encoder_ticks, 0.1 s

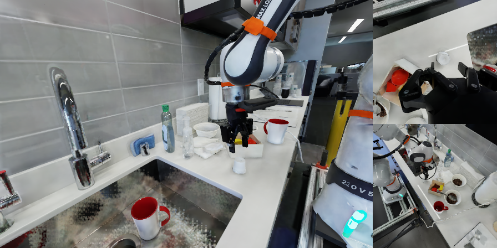R joints -10 -17 6 -167 5 142 5, 295 -26 91, -15 3 -99, 27 96 -1, 62. Camera 106 452 354, 64 -70 -32, -74 -67 -5
1929,1856,2111,145,2101,3660,2108,62

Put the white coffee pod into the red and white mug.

1928,1858,2110,145,2101,3659,2105,62
